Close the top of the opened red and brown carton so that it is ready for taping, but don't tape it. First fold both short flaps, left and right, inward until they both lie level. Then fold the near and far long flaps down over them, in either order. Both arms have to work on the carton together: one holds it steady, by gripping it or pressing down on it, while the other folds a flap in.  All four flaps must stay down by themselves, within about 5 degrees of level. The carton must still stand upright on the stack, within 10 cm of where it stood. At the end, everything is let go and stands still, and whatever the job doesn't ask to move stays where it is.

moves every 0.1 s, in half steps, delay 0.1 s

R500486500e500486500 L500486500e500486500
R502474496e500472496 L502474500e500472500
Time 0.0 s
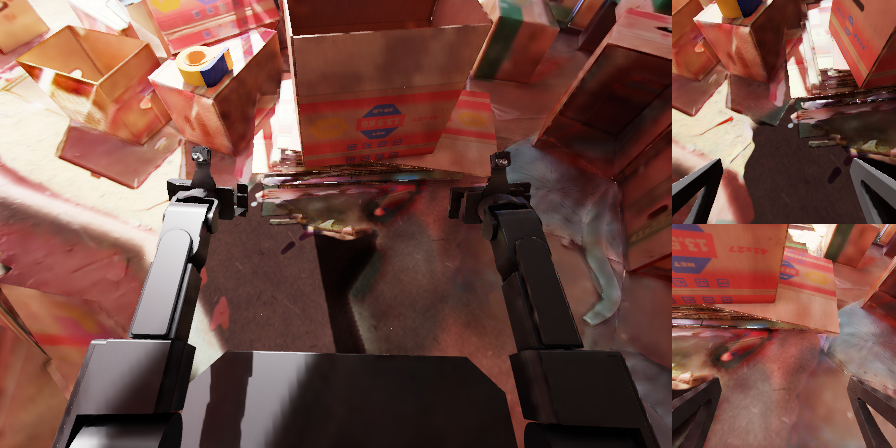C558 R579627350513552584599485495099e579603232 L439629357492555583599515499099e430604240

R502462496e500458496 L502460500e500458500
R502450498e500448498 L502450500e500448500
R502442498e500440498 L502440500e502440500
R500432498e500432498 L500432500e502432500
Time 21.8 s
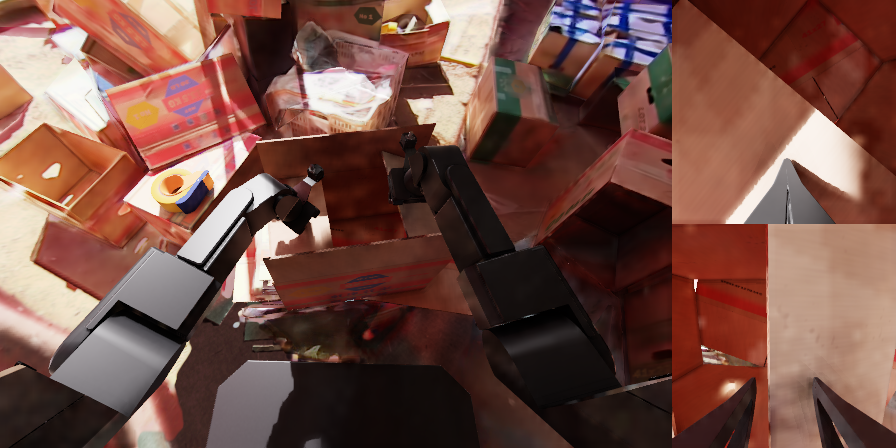C558 R537640351483596523598513516044e571596265 L486650346531592525573494432000e428595269

R484560503486500503500 L512508497
R490556503486500503500 L512508495
R492548498486500503500 L512508495
R498528500492500500500 L512508495
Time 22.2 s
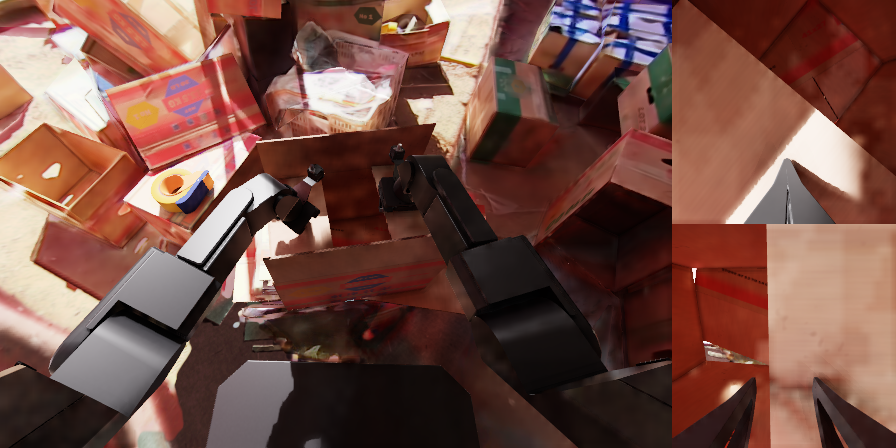C558 R535650351481597517598516515044e569595269 L486650346531592525573494432000e428595269

R498512500 L512508495
R498512496 L512508495
R498512496 L512508495
R500466494504502500460 L512462495500512498540
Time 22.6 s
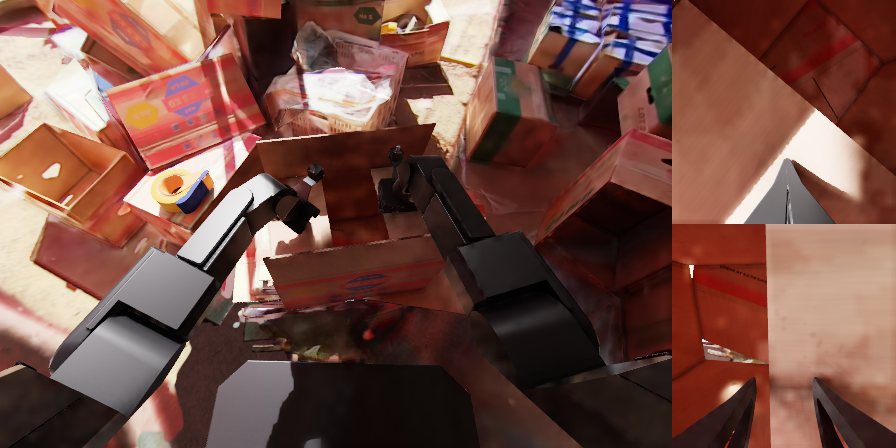C558 R535650352481597516597516515044e569595269 L486650346531592525573494432000e427594270

R501418490510502501460 L514416493502524496540
R504378494524500501470e534514462 L509376512510530493540
R516372493532502500491e542510462 L492364529514530495531
R527378478532502498500 L486368539514530497518
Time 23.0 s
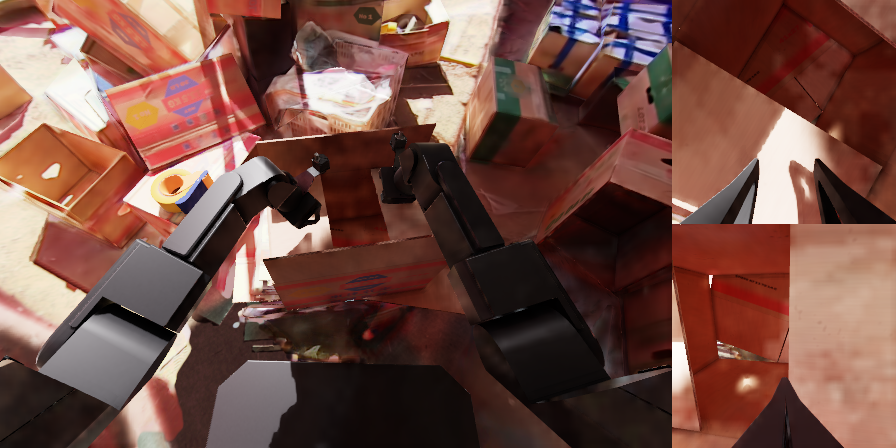C558 R534631350480594526598516515000e571597264 L488633344538591517558491419052e424590273

R520384467530502500500 L484376541512530497507
R523394451532502498500 L475388557510528495500
R541400442534504496500 L464398572510526497500e458408582
R536440458520504497500e546502459 L469446552504512502500e469432556
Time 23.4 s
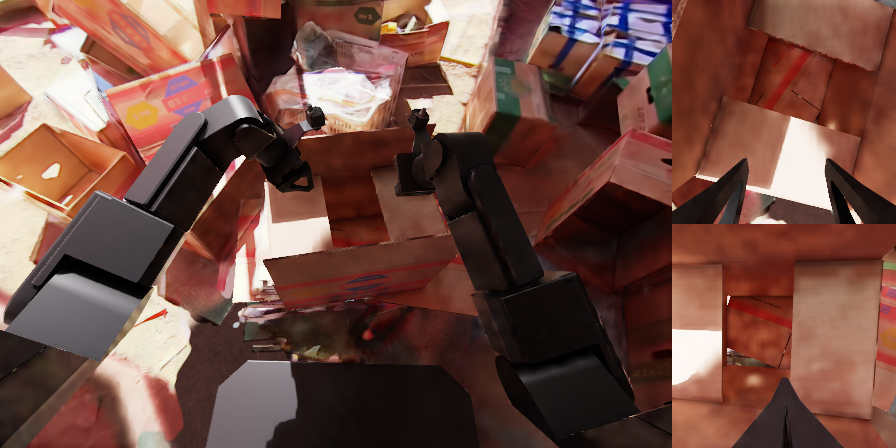C558 R535612340478588543597515519000e577599256 L486609353547587514538494408059e418581283

R527474488510506495500e531494488 L471492524502502508500
R516494507504502494500 L500520492
R506496508 L507518490
R506494508 L506508496
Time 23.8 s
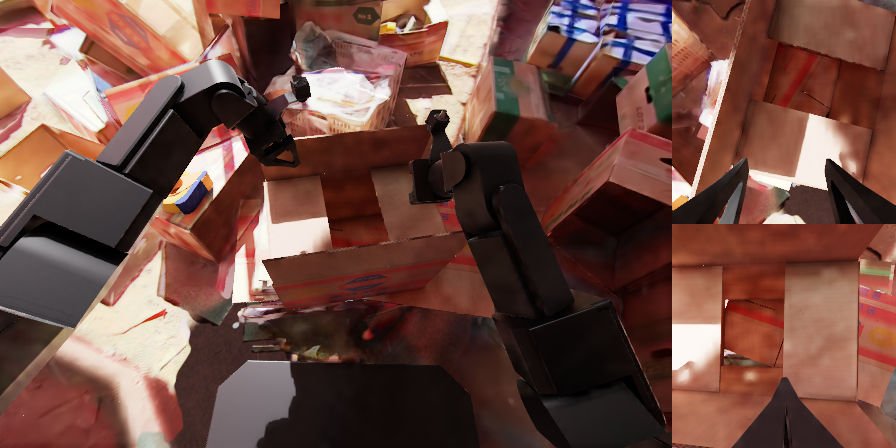C558 R539610337480587546598513517000e581599251 L482606357545588515538497407059e415574289

R506494508 L508506496
R506498506 L508504496
R504500502 L508504496
R506500502 L504502498
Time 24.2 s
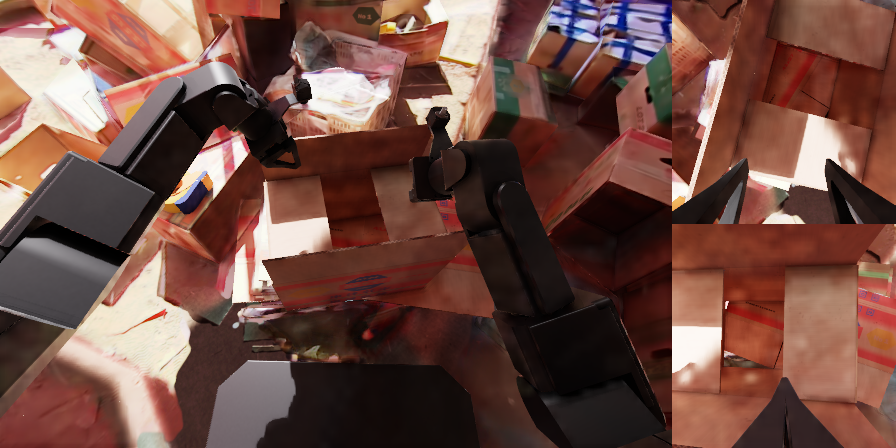C558 R539609338480586546598513517000e581599251 L482607357545588515537497407059e415574288

R504500502
R504500502
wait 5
R505494476504500500500 L495486526504508500500
R507490454508500500500 L491472553508516500500
R507486438512500501500 L484458575510514499500
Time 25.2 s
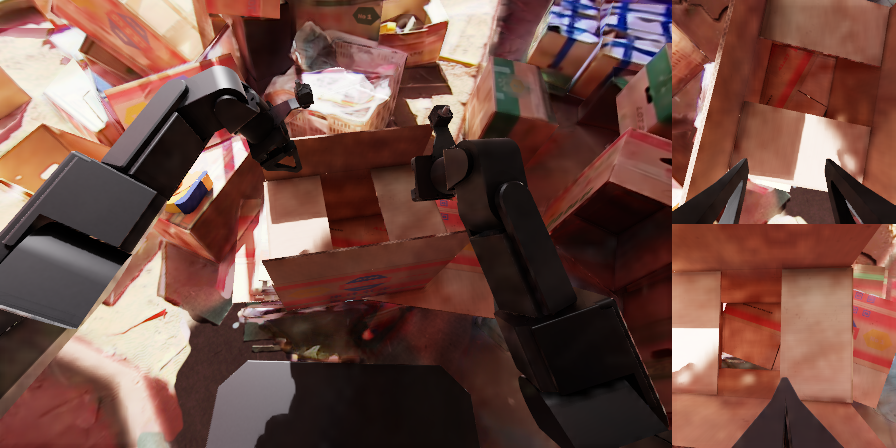C558 R540608337482586549598511517000e582599250 L483608357546588512531497405059e416573290

R506496430510500501500e532504430 L484478581514514499500
R508494429512500501500e538500428 L488516573512516499500e525436557
R507494436512498499500 L493530552504512500500e527444549
R498504432510498503500 L490548533
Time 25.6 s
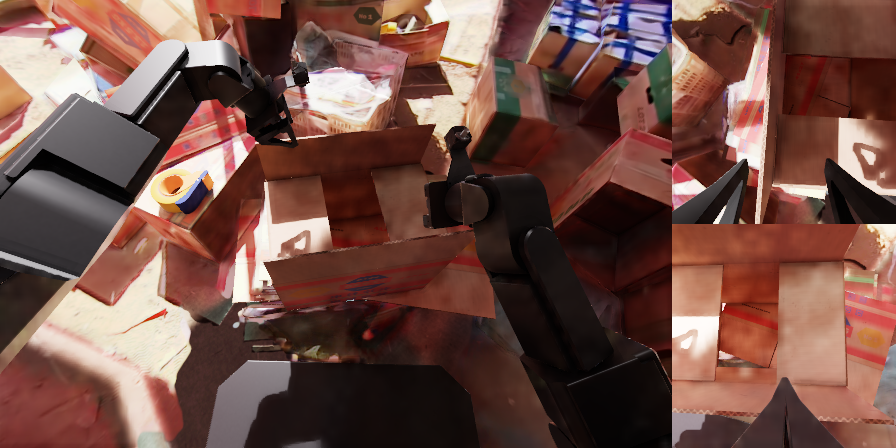C558 R543607326483581556598509516000e588600238 L481607371549586516519507402059e419562300

R498510430510498503500 L497552522500502500500
R504514436508500502500 L502552508
R507526438508500502500 L500542506
R507534440512502501500e519486413 L501530512
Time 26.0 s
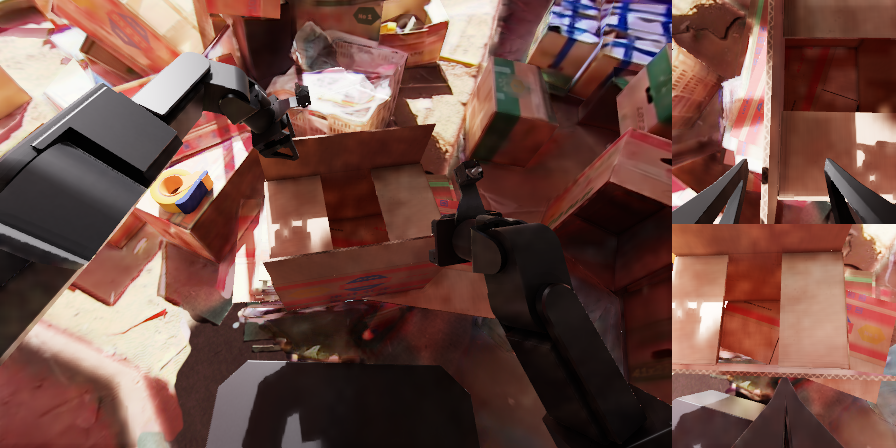C558 R543609314481575564598509518000e591600221 L481620373549586514515507401059e424559304

R507536446e518486429 L501518510
R498550462504498500500 L500500508502498500460
R493556486512500501500 L501488510504500500460
R501566480 L500488508504500498460
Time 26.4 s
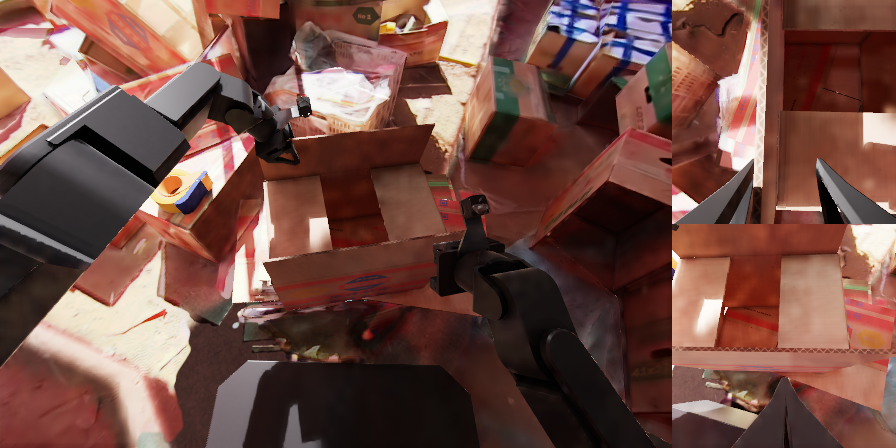C558 R544615309482567572598508518000e593598212 L481624374548587514516507402025e426559305

R498574496490500499500 L498488508502500500475
R492560533 L498488506502500500493
R492546534 L502488506
R484530545490502503500 L502492504
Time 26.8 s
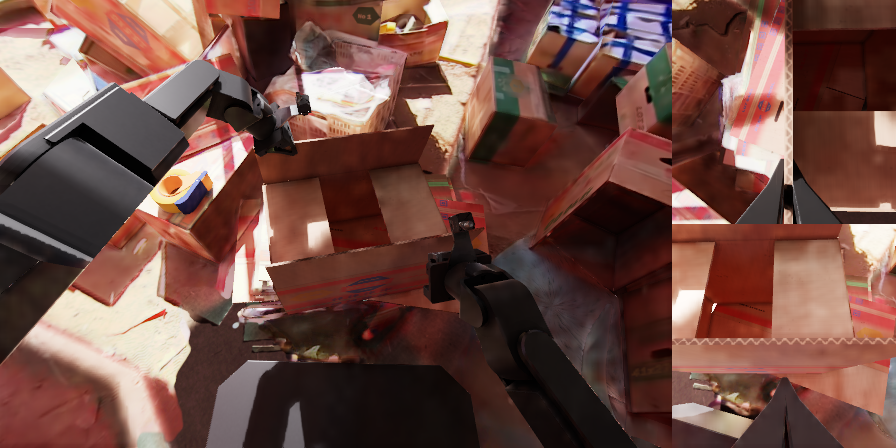C558 R546627312485570570598504517000e592598213 L480623374547587515517508402003e426558306

R475520553486500505500 L502494504
R477508555492500506500 L500496502
R481516553490500507500 L502494502
R477532553486500505500 L500496502
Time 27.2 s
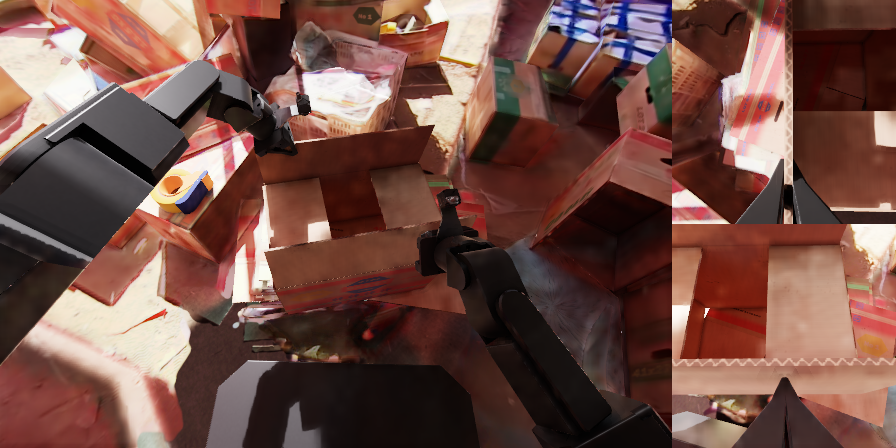C558 R544628322485573566598505517000e590600224 L481623374548587515517508402003e426558306

R478532543488500505500
R476532545488500505500
R476546545482500505500
R476544537484500507500
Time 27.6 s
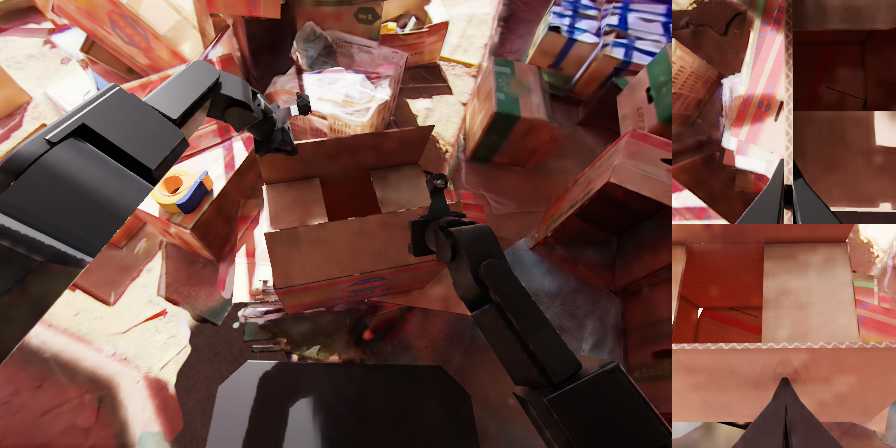C558 R543633331486577562599504516000e587601233 L481623374548587515517508402003e426558306

R478546533486500505500
R479562527482498503500
R477558515484498505500
R479546513488500505500
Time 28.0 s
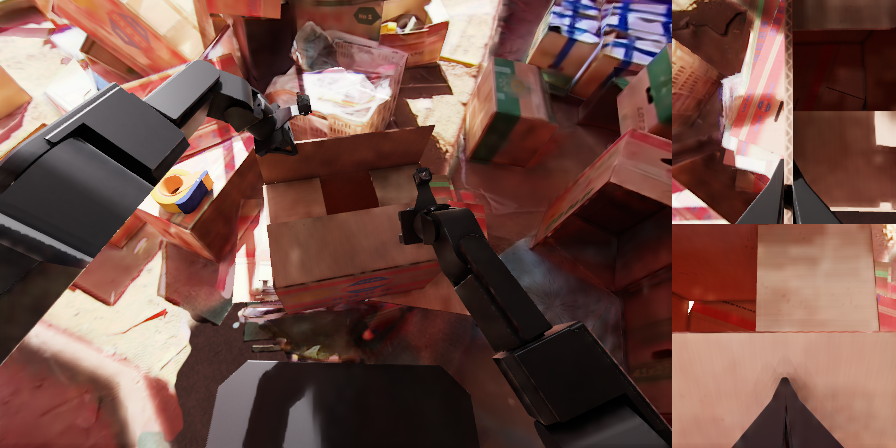C558 R542642340487583555599504517000e584601243 L481623374548587515516508402003e426558306

R478550505486500507500
R478554503486500507500
R480544501488500505500
R480528495490500505500 L500498500500500500540
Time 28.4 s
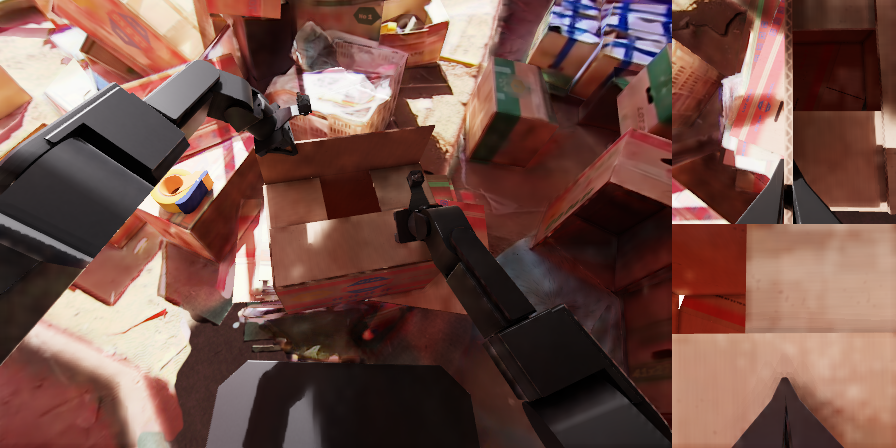C558 R542649342487585551599505516000e582600247 L481623374548587515516508402003e426558306

R478518493494500506500 L500498500500500500540
R479518487494500506500 L500500500500500500533
R479518487494500506500 L498504498498500500513
R479516487494500506500 L498506498
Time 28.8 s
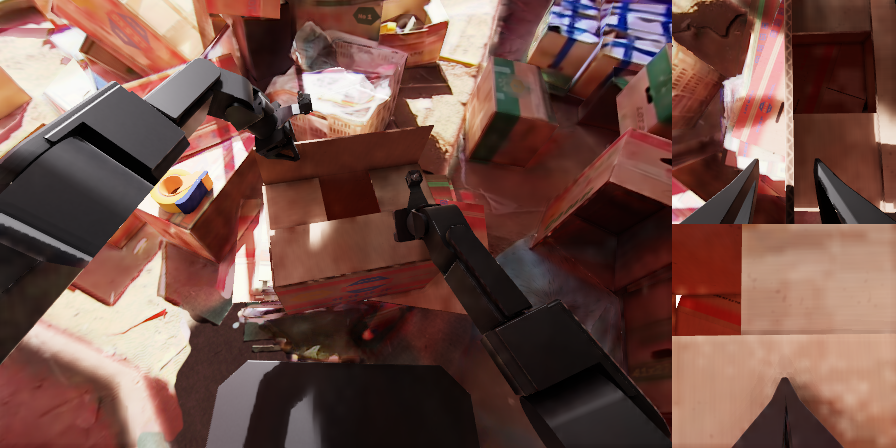C558 R542649343488585551599504516000e581600248 L481622375548587515516508402043e426558306

R481516487494500506500 L496504500
R481514489494500506500
R483514491494500506500 L498504498
R487512491 L502508470
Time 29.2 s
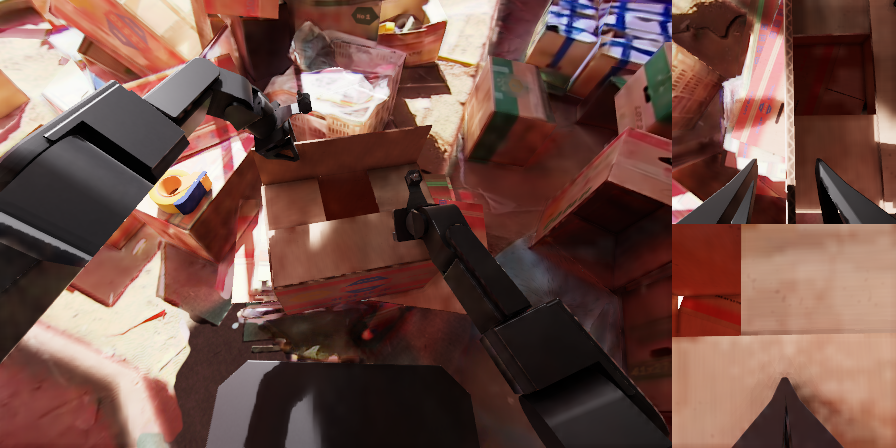C558 R541649343487585550599506516000e581600249 L481622375548587515516508402044e425560304

R487512491 L503514440496500502500
R487512491 L506518434
R487512491 L498528434498502502500
R487512491 L500522436498502502500
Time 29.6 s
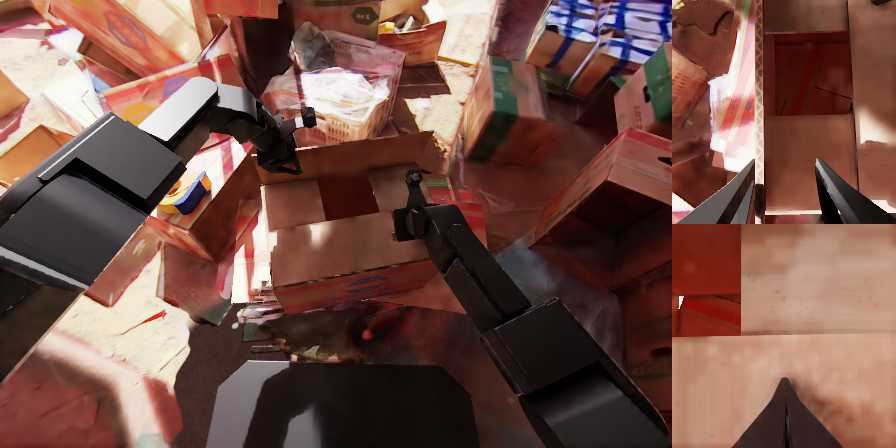C558 R541649343486585550598506516000e581600249 L482625366546588512516506401044e422566299

R487512491 L505518444
R487512491 L503534444496502502500
R487512491 L503542446496502504500
R487512491 L501540452
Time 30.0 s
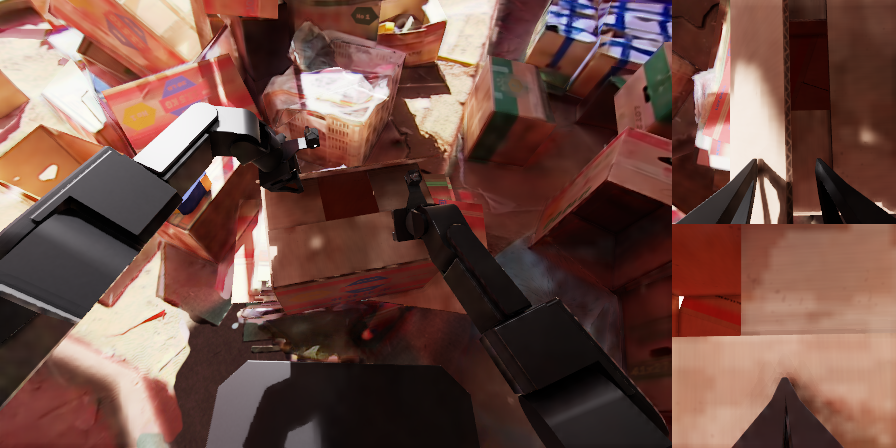C558 R541649343486585550598506516000e581600249 L484629356545589511515505401044e419572292

R487512491 L500552456494502502500
R487512491 L494562462494500504500
R487512491 L494552470494500504500
R487512491 L496556470492502504500
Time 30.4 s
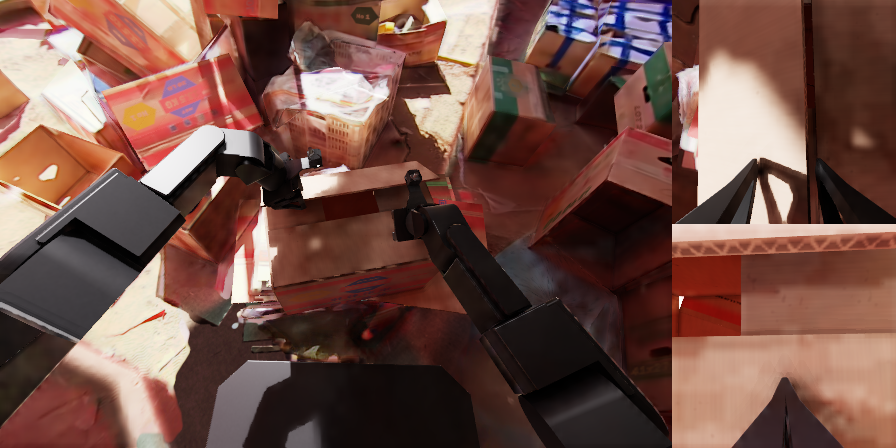C558 R541649343486585550598506516000e581600249 L484638349544589509515503401044e418576289

R487512491 L497558480494502504500
R487512491 L501554484494500502500
R487512491 L503548486494500502500
R487512491 L501530490
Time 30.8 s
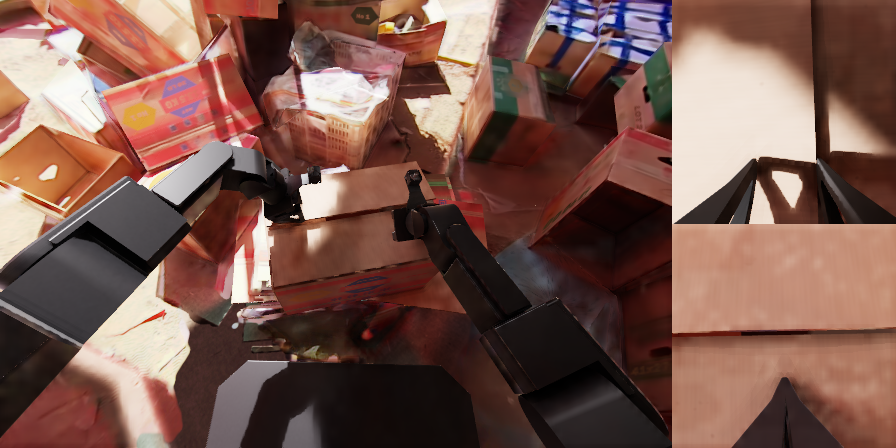C558 R541649343486585551598506516000e581600249 L483647348543590507514501401045e420577288

R487510491 L501516490
R487510491 L504508492
R488510493 L504508492
R493466484496500502540 L499460486498500500534
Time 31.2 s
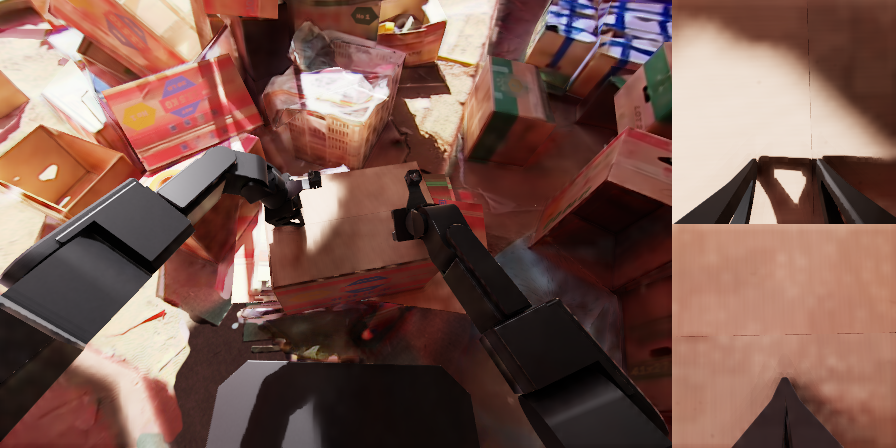C558 R541649343486585551598506516000e581600248 L482648347542590507514500401045e419578288

R497420476496500502540 L493416478498502500534
R508386466506500504540e522504459 L482390471506502496522
R526370463512500503540e533500452 L458392464506500500505e437510443
R549384447510502499538 L451408443e431506438
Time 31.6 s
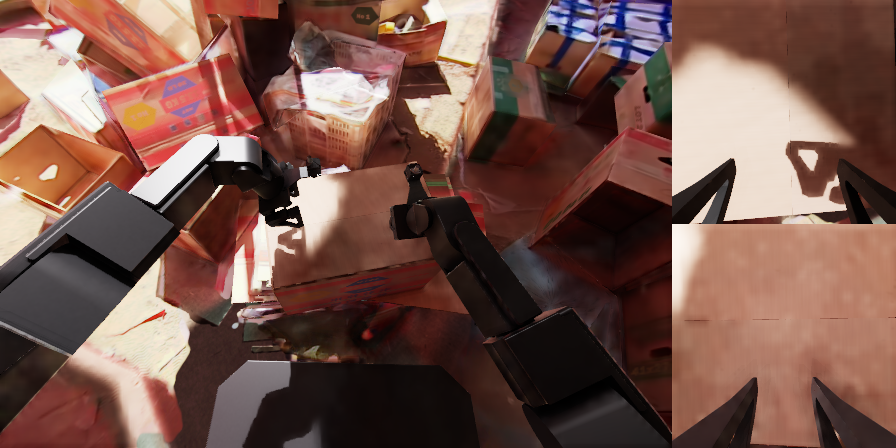C558 R539635334483588545598510517056e584600244 L479631341540591504515497401079e413578283

R555390443510502497524 L458412434506502498500
R538424466510502499508 L470446458506504502500
R518458491510500499500 L487478485506504500500
R510482501 L502496498
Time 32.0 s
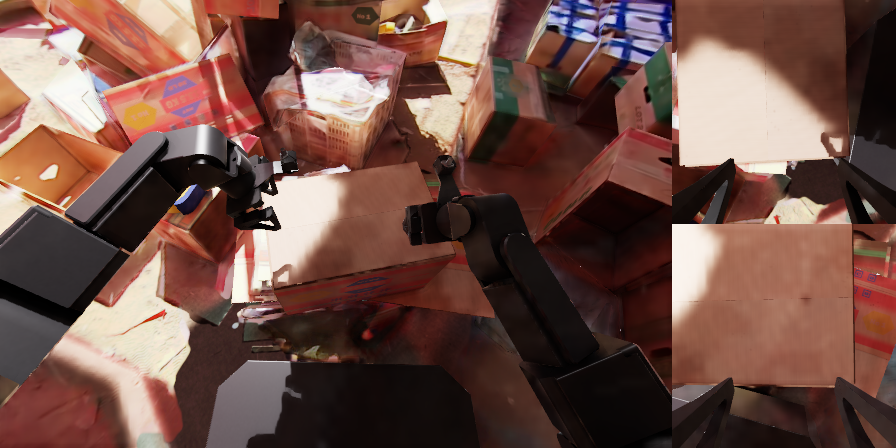C558 R545623327484587547598509517079e589599238 L473620333541591505514499401079e404578275

R510488501
R510488501
R510488501
R510488501
R508494500 L502500496
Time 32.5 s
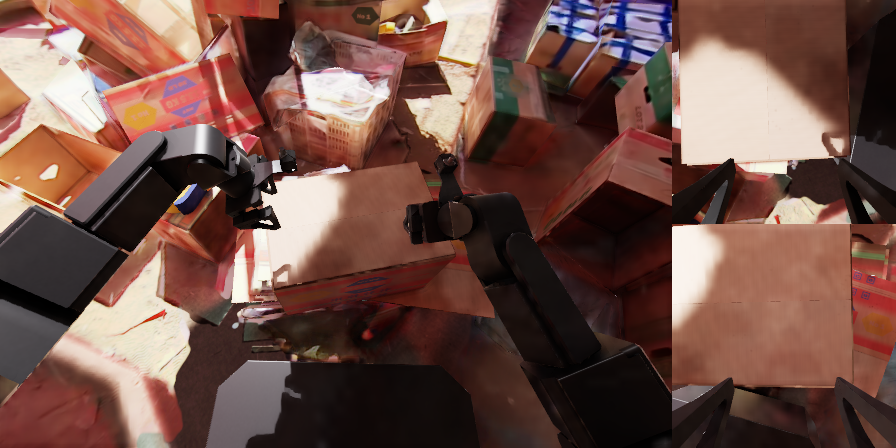C558 R545622327484586548598509517079e589599237 L473620334542591505514499401079e403578275

R506498500
hold
hold
hold
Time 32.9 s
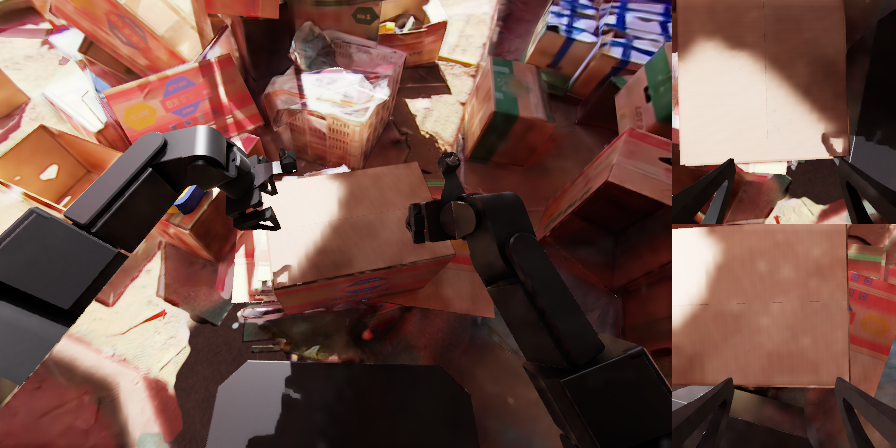C558 R546622327484586548598509517079e590599237 L474620333542591505514499401079e403578275

hold
hold
hold
hold
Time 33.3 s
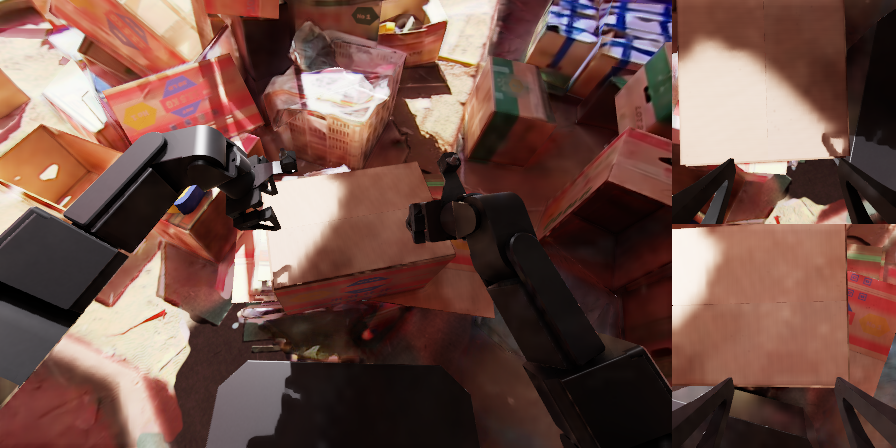C558 R546622327484586548598509517079e590599237 L474620333542591505514499401079e403578275

hold
hold
hold
hold
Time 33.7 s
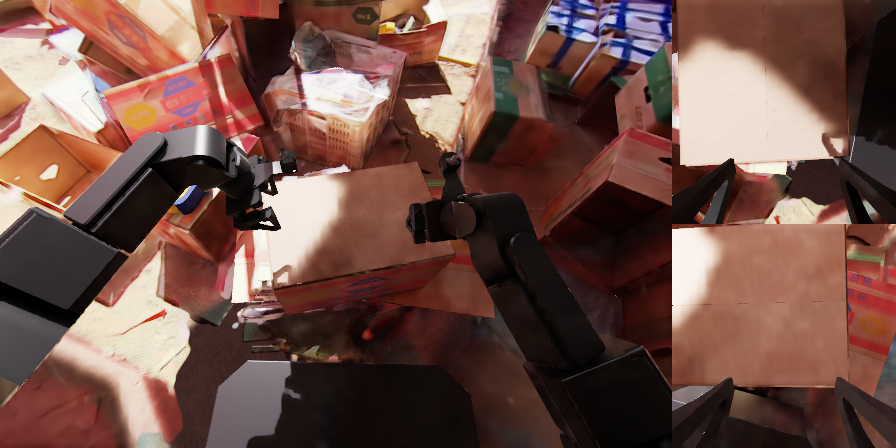C558 R546622327484586548598508517079e590599237 L474620333542591505514499401079e403578275

hold
hold
hold
hold
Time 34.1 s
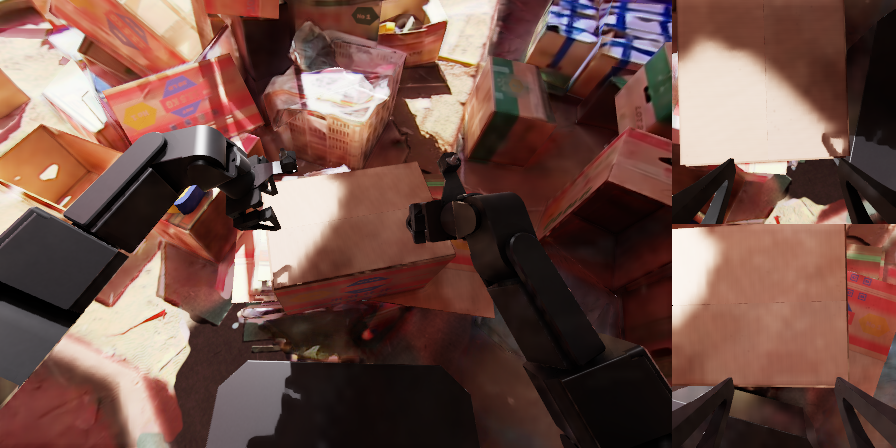C558 R546622327484586548598508517079e590599237 L474620333542591505514499401079e403578275

done
